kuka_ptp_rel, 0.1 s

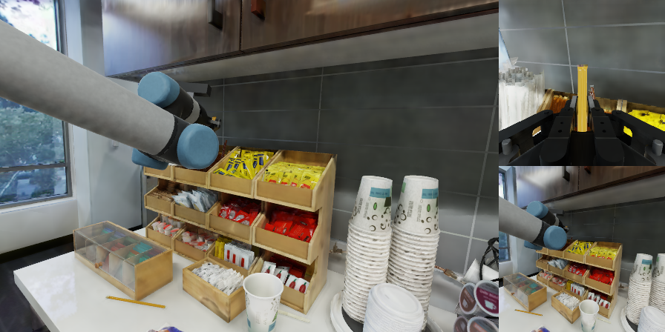R joints -187 -69 92 -186 -59 -5, 772 165 444, 88 40 -25, 40 -91 -7, 11. Camera 232 -410 442, 79 60 -15, 61 -79 4

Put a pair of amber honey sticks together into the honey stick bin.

PTP_REL {A1 0.41, A2 0.49, A3 -1.85, A4 4.66, A5 -0.74, A6 -0.98}
GRIP(0.1)
